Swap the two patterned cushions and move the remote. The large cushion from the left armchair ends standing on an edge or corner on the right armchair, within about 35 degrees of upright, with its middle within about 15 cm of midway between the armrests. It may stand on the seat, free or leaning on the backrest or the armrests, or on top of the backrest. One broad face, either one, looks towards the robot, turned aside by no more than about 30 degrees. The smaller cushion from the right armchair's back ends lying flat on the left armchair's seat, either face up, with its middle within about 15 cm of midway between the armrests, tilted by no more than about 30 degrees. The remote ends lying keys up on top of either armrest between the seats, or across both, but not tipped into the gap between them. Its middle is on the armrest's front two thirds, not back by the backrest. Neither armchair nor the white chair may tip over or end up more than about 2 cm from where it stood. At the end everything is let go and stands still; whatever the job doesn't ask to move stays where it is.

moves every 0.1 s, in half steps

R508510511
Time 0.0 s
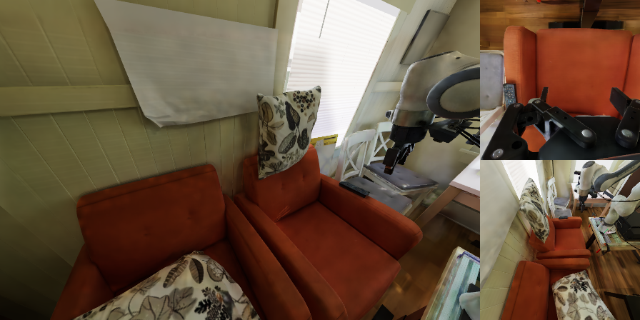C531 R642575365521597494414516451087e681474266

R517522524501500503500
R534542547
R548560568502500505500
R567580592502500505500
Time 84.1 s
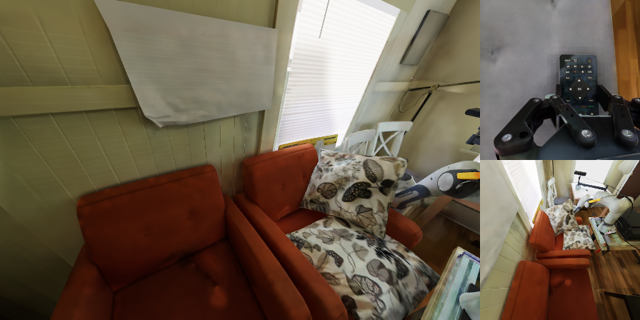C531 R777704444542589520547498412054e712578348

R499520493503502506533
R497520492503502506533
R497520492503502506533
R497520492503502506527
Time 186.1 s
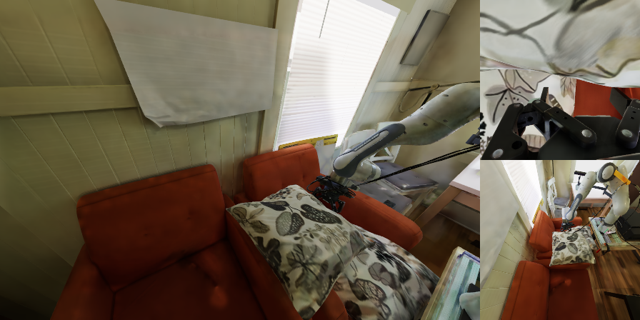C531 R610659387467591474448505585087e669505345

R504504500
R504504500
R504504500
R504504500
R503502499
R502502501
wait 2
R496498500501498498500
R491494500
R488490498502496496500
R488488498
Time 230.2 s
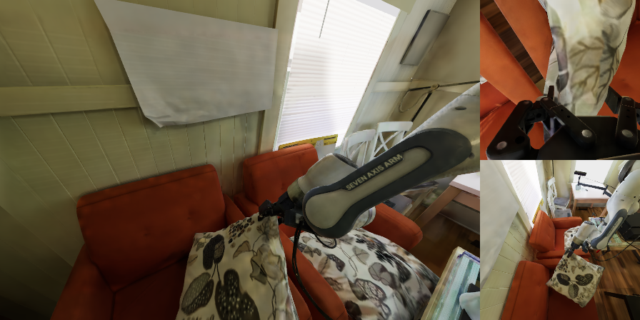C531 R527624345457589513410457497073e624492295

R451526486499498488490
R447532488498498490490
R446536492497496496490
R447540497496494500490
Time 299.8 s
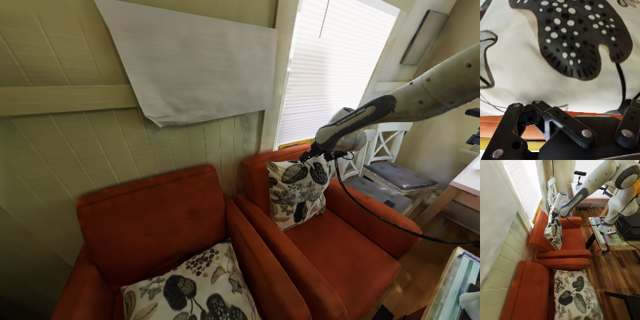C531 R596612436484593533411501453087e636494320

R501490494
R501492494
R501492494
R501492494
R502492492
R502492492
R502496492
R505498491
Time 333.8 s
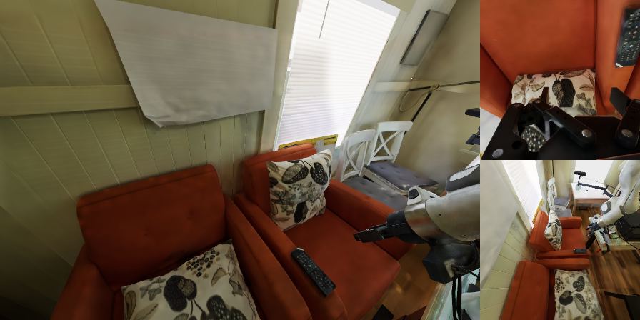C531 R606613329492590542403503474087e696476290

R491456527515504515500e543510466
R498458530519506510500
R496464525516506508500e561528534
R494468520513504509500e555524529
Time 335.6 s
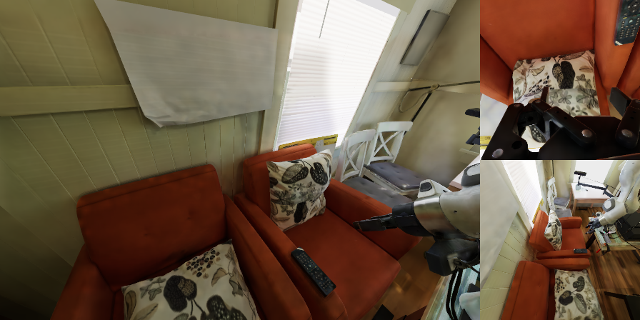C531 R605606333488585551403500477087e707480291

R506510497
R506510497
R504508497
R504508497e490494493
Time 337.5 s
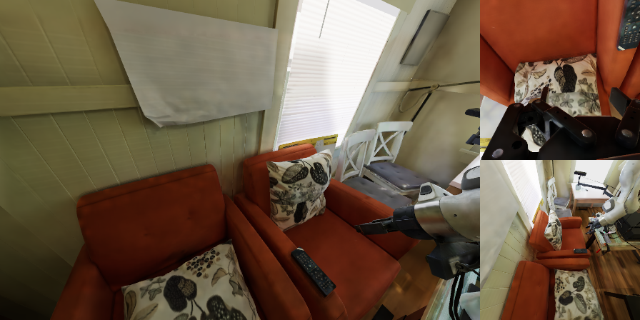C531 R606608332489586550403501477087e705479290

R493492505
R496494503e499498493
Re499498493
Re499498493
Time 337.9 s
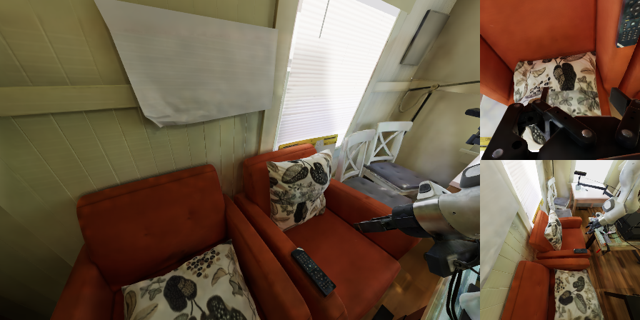C531 R606607333489586551403501477087e705479290

Re499498493
Re499498493
Re499498493
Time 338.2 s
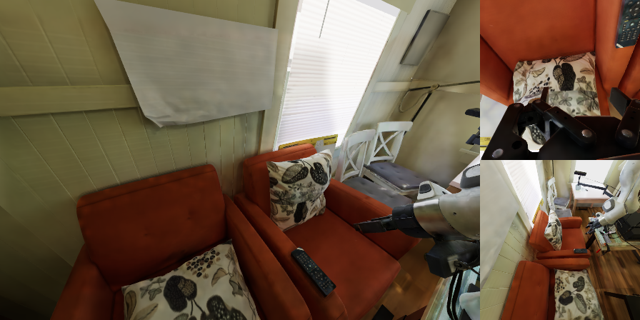C531 R605607332489586550403501477087e705479291

done
